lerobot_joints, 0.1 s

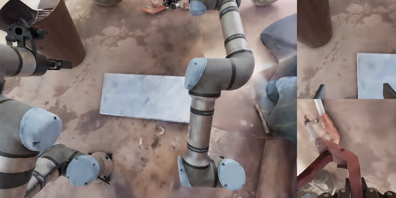R joints 89 -35 38 -120 -59 90, 937 -49 229, 39 50 -77, -90 2 -44, 20. L joints 73 -127 112 -102 -81 -17, 371 373 419, 48 2 -88, 2 -100 -1, 88. Camera 67 27 920, 34 2 -94, 2 -100 -1
{"right_j1.pos": 89.3, "right_j2.pos": -34.7, "right_j3.pos": 37.8, "right_j4.pos": -119.7, "right_j5.pos": -59.5, "right_j6.pos": 90.4, "right_grip.pos": 23, "left_j1.pos": 72.6, "left_j2.pos": -126.8, "left_j3.pos": 111.9, "left_j4.pos": -101.9, "left_j5.pos": -80.8, "left_j6.pos": -16.5, "left_grip.pos": 100}

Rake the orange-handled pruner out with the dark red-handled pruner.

{"right_j1.pos": 89.3, "right_j2.pos": -39.4, "right_j3.pos": 37.9, "right_j4.pos": -106.8, "right_j5.pos": -59.4, "right_j6.pos": 90.5, "right_grip.pos": 0, "left_j1.pos": 72.6, "left_j2.pos": -126.8, "left_j3.pos": 111.9, "left_j4.pos": -101.9, "left_j5.pos": -80.8, "left_j6.pos": -16.5, "left_grip.pos": 100}
